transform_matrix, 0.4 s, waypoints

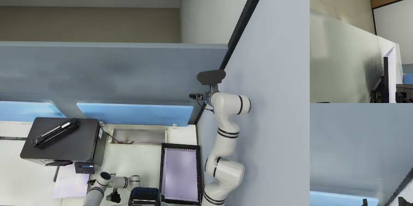R 520 -229 601, 61 8 -79, 15 -99 2, 62. L 170 383 49, -1 93 -38, 13 38 92, 30. Camera 75 -43 1294, 49 2 -87, 3 -100 -1
right matrix: 0.779 0.154 0.608 0.520 0.134 -0.988 0.078 -0.229 0.612 0.021 -0.790 0.601; gripper: 0.062
left matrix: -0.992 0.130 -0.007 0.170 0.042 0.376 0.925 0.383 0.123 0.917 -0.379 0.049; gripper: 0.030

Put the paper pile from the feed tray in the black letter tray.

left matrix: -0.992 0.126 0.018 0.198 0.065 0.378 0.924 0.400 0.110 0.917 -0.383 0.041; gripper: 0.031
